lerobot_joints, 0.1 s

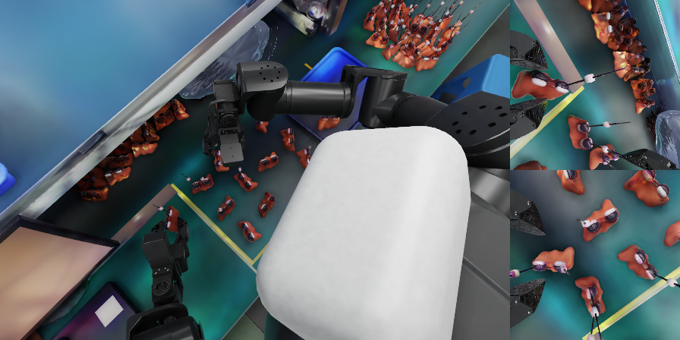R joints -36 -30 48 -98 39 -8 90, 412 -78 70, -1 19 -98, 60 79 15, 59. L joints 24 34 -6 -139 17 53 -6, 375 168 72, 66 -36 -66, -55 -83 -10, 37. Camera 158 52 860, 18 -19 -96, -73 -69 0
{"right_j1.pos": -35.8, "right_j2.pos": -30.3, "right_j3.pos": 47.5, "right_j4.pos": -97.9, "right_j5.pos": 38.6, "right_j6.pos": -8.3, "right_j7.pos": 90.3, "right_grip.pos": 64, "left_j1.pos": 24.0, "left_j2.pos": 34.5, "left_j3.pos": -6.5, "left_j4.pos": -138.6, "left_j5.pos": 17.0, "left_j6.pos": 52.8, "left_j7.pos": -6.3, "left_grip.pos": 40}

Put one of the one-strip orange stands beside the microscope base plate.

{"right_j1.pos": -39.0, "right_j2.pos": -27.8, "right_j3.pos": 50.5, "right_j4.pos": -93.5, "right_j5.pos": 39.2, "right_j6.pos": -11.1, "right_j7.pos": 89.7, "right_grip.pos": 65, "left_j1.pos": 26.5, "left_j2.pos": 33.8, "left_j3.pos": -4.4, "left_j4.pos": -137.3, "left_j5.pos": 17.1, "left_j6.pos": 50.2, "left_j7.pos": -6.1, "left_grip.pos": 24}
